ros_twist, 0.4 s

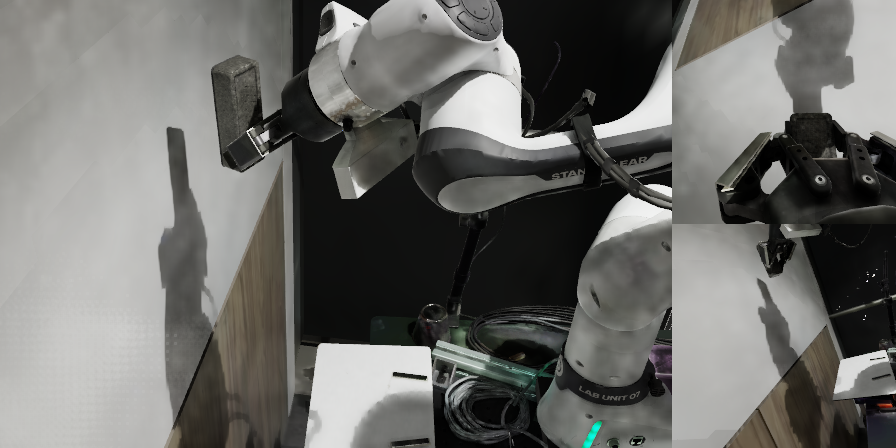R 495 40 544, 69 -33 -65, 46 88 4, 51. Camera 311 770 976, 9 -80 -59, -99 -11 0

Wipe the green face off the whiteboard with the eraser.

twist: {linear: {x: -0.087, y: -0.071, z: -0.239}, angular: {x: 0.03, y: 0.01, z: -0.58}}
gripper: {position: 0.010}
